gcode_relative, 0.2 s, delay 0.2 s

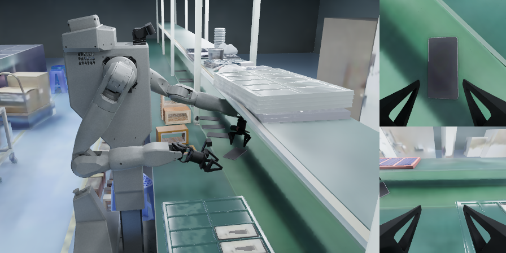R 444 -252 154, 93 -2 -37, -3 -100 -1, 89. L 681 200 52, -27 -38 -89, -72 69 -8, 89. Camera 89 -1682 882, 14 93 -34, 99 -15 0

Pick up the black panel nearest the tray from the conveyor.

T1 G91 G1 X0.0 Y0.0 Z0.0 A0.0 B0.0 C0.0 S89.4
T2 G91 G1 X-1.9 Y-0.2 Z-2.9
